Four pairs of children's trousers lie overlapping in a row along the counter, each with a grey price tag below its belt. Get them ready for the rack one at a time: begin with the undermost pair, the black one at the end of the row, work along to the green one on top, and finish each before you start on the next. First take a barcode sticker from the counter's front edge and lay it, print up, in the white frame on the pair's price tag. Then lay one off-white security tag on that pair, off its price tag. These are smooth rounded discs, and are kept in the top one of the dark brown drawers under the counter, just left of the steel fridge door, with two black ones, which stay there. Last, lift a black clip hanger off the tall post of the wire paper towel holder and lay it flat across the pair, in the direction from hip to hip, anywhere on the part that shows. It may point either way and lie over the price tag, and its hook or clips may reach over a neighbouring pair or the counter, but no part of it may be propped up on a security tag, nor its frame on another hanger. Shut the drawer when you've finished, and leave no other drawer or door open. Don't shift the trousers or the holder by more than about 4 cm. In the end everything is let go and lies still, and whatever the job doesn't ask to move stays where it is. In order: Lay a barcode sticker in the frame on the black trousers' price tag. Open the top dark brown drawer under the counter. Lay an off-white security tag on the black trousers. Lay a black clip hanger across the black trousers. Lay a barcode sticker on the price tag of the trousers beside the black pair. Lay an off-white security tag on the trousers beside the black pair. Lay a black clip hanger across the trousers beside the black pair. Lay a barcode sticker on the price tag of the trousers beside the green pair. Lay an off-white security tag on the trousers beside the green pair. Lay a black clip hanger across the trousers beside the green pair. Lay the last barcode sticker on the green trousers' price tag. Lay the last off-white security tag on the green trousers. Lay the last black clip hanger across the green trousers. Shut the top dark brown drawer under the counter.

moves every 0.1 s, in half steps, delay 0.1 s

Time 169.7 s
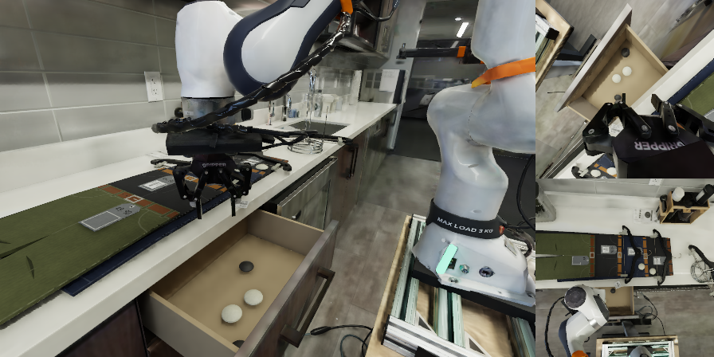C522 R479570363503600498401502485060e578442372

R533552456505516506500
R521568467505508506500
R504580480505500506500
R489592488505498506500
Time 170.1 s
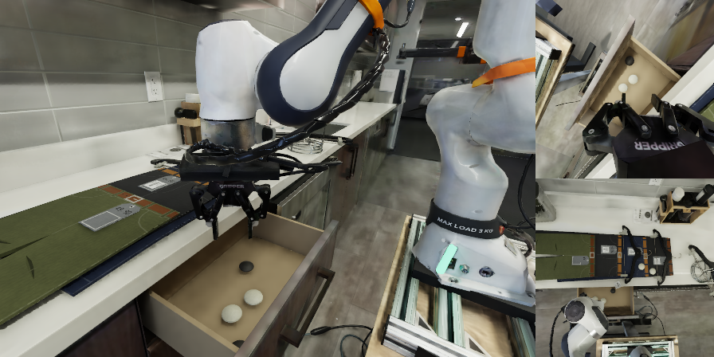C522 R487578356502600498400502495060e579442371

R479600493505496506500
R475604494503496503500
R473606491503494503500
R470606488501494503500
